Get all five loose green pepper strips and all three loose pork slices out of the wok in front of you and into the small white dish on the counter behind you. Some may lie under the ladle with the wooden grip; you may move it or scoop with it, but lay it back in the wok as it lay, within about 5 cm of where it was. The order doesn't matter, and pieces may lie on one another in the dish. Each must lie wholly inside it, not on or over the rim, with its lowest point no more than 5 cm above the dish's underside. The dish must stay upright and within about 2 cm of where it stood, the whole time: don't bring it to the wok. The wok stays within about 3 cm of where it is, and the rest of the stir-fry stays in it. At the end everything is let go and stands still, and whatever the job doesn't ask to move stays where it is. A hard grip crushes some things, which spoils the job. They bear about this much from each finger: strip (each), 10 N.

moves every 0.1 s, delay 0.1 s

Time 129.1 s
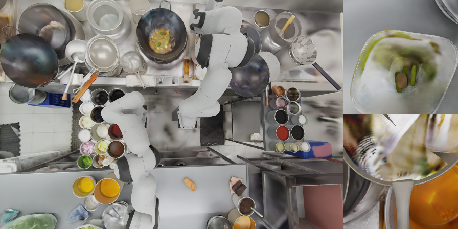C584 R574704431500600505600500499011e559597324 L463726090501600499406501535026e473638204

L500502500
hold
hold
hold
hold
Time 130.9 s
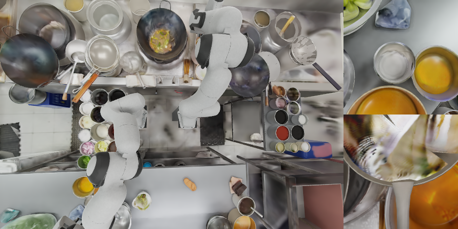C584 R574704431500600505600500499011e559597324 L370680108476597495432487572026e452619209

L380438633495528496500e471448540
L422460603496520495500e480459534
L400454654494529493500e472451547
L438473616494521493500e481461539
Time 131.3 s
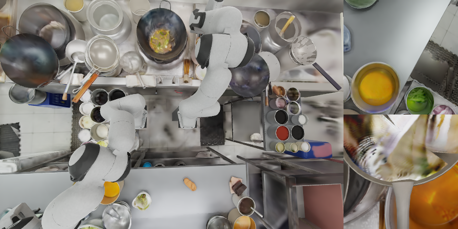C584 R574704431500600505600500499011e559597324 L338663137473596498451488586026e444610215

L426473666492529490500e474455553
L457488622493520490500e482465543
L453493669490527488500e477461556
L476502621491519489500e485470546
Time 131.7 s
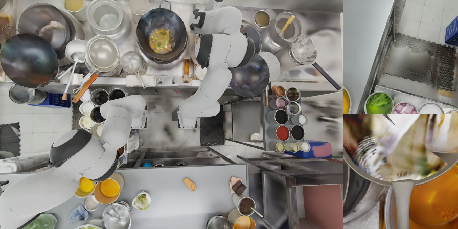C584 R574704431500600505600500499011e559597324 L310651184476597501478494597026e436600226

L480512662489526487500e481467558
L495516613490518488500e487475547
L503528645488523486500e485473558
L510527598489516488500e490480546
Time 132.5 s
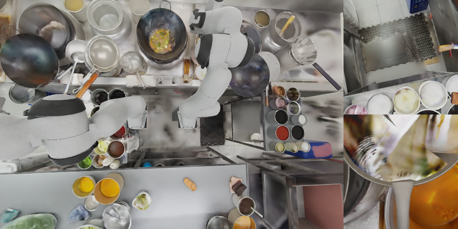C584 R574704431500600505600500499011e559597324 L305656267492600494526508596026e427588250

L536546568486513488500e495489546
L533541548489510490500e497493535
L525532525492505493500e499495524
L517524506494501495500
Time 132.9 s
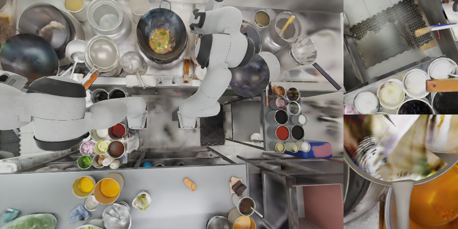C584 R574704431500600505600500499011e559597324 L311663286497599486538514592026e425586259

L511519494496499496500
L510517491497498496500
L510517491497499496500
L510517493497499496500
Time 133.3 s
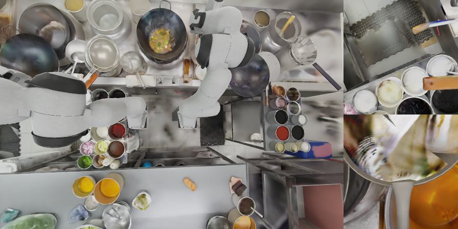C584 R574704431500600505600500499011e559597324 L312665287499599485539515591026e425585262

L509515495497500497500
L506511497498500498500
L503505499
hold
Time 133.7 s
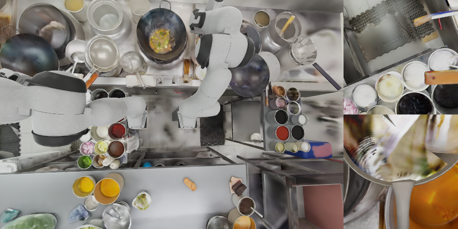C584 R574704431500600505600500499011e559597324 L315669286502598482538516591026e425585263

L498499501
L498498501
L498498500
L498498500
L498498500
L498498500
L498498500
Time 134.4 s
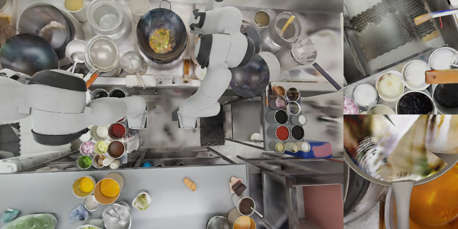C584 R574704431500600505600500499011e559597324 L315669286502598482538516591026e425585263

hold
hold
hold
L499498507500502501500e500500503
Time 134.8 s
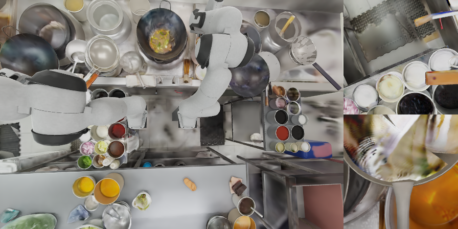C584 R574704431500600505600500499011e559597324 L314668286501598482538516591026e425585263

L496494529499505503500e499499512
L493488562497510507500e497497528
L494484603495517511500e497497547
L502485645493523514500e497498569
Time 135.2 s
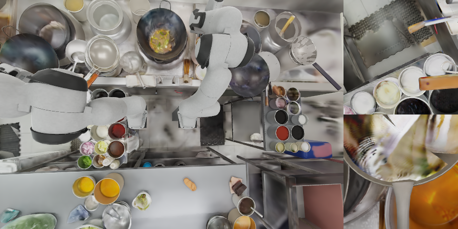C584 R574704431500600505600500499011e559597324 L313665299494599484546517587026e425585268

L503492616492517511500e497499562
L517502639491520511500e499503576
L537514664493525512500e504509586
L532513629495520509500e504509567
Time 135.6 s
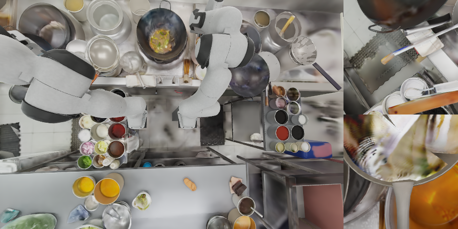C584 R574704431500600505600500499011e559597324 L318662342478596484564526572026e426585284

L561527656496525510500e511516578
L543522604496516507500e509513557
L578537634499523506500e516520567
L558529595499516504500e512517549
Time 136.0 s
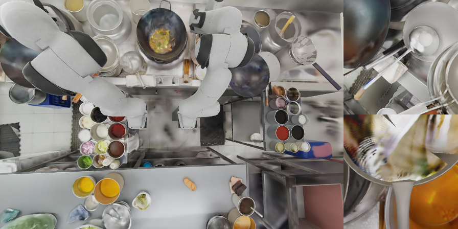C584 R574704431500600505600500499011e559597324 L337669383468594489578533554026e429588302

L603549625501524503500e521525561
L577539589500517502500e516521547
L625561609501524499500e526530558
L591546576500516499500e520524543
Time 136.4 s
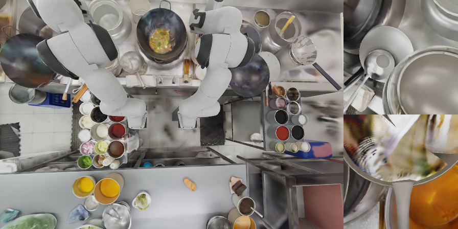C584 R574704431500600505600500499011e559597324 L362680412466594498587532536026e433593314

L638567587501522496500e529534551
L599549560501515498500e522527538
L643568563501520494500e530535544
L602550542501513495500e523528532
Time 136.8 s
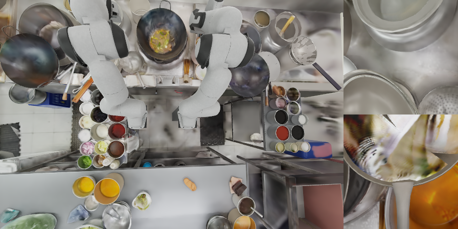C584 R574704431500600505600500499011e559597324 L403699436472596506595527513026e441601327

L641565539501517491500e530535536
L599546526501511494500e523527526
L630557519500514491500e529534528
L646562509500515488500e533538528
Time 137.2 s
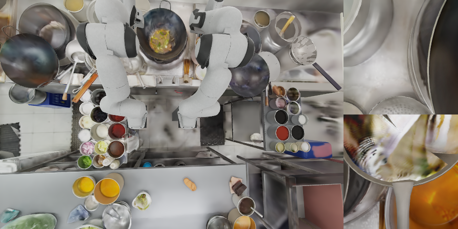C584 R574704431500600505600500499011e559597324 L436714444481598510598519498026e448608335

L614548505500511491500e526531521
L614548497499510491500e528532520
L594540494499508492500e524529516
L572530495499506493500e518523512
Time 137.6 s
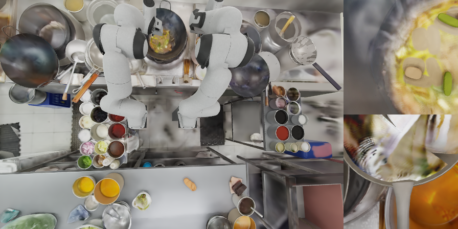C584 R574704431500600505600500499011e559597324 L477730443495599511598507482026e456616340

L545520498500502496500e512516508
L521511502
L507505504
L503502504
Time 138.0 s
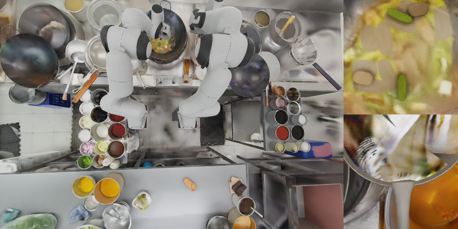C584 R574704431500600505600500499011e559597324 L488734442500599510598503479026e458620342

L503502502
L503503501
L503503501
L503503501
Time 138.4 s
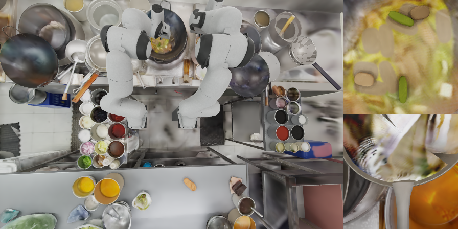C584 R574704431500600505600500499011e559597324 L488734443500599511598502480026e458620343

L503502500
L503501500
hold
hold
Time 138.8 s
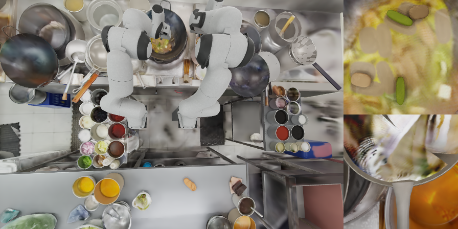C584 R574704431500600505600500499011e559597324 L489735443500599511598502481026e459621343

L498499500
L497499500
L497500500
L498500500
hold
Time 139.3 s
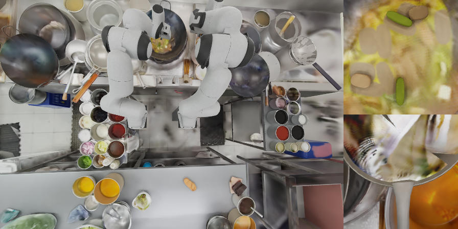C584 R574704431500600505600500499011e559597324 L489735443499599511598503481026e459621343

hold
hold
L500515501
L499529502
L499540504
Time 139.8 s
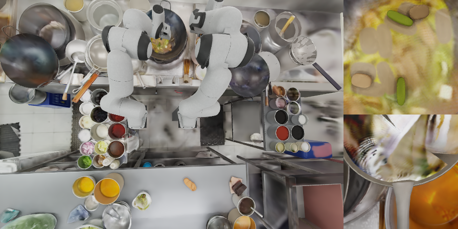C584 R574704431500600505600500499011e559597324 L488737443499599510598503480026e459622344

L500537506
L501535507
L502529508
L502524508
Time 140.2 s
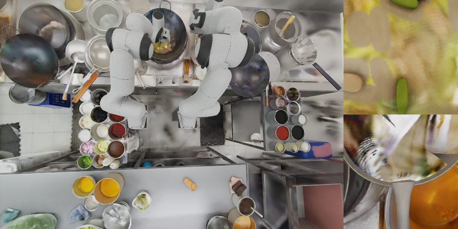C584 R574704431500600505600500499011e559597324 L488746443499600510598503480026e460628347

L502520508
L501516507
L501514507
L501512506
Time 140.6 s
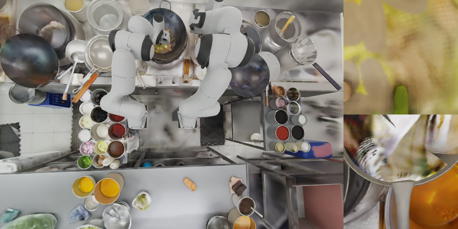C584 R574704431500600505600500499011e559597324 L488753444499600510598503480026e461633349

L501511505
L501511505
L501511505
L501508505
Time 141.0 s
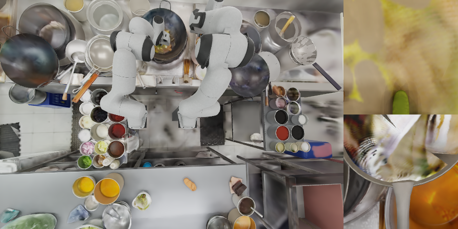C584 R574704431500600505600500499011e559597324 L488756444499600510598503480026e461635350

L501505504
L500503504
L500501503
L500501503
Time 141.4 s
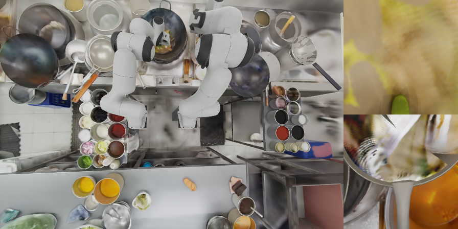C584 R574704431500600505600500499011e559597324 L488757445499599510598503480026e461636350

L500501503
L500501502
hold
hold
hold
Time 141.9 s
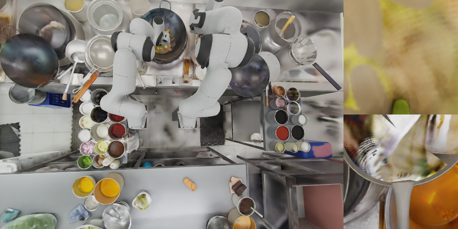C584 R574704431500600505600500499011e559597324 L488757445499599511598503480026e461637350

L500500500500500499483
L500500500500500499483
hold
hold
hold
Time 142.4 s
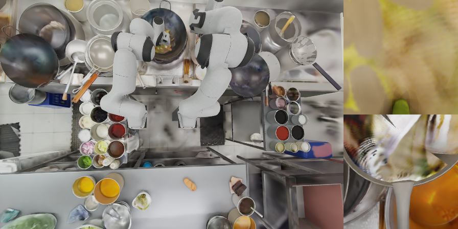C584 R574704431500600505600500499011e559597324 L488757445499599511598503480006e461636350

hold
L500484498
L500467497
L500451496
L500438493
L499432487
L498431483496500500500
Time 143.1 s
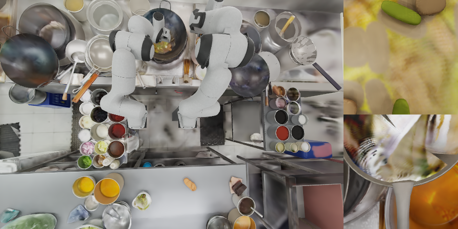C584 R574704431500600505600500499011e559597324 L489745449500599514598503481006e460630348

L497449481496500500500
L497468480496500500500
L497485480496500500500
L498495481495500500500
